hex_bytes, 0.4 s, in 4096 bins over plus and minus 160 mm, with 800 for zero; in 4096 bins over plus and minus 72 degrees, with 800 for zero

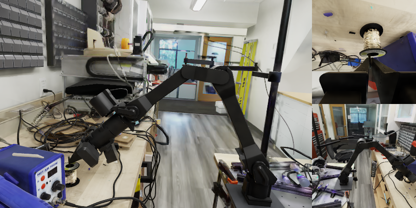R -230 307 578, -74 66 -13, 16 -1 -99, 3. Camera 381, 1 21 98, 100 -6 0

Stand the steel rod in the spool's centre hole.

81A8008148047F27F8D43
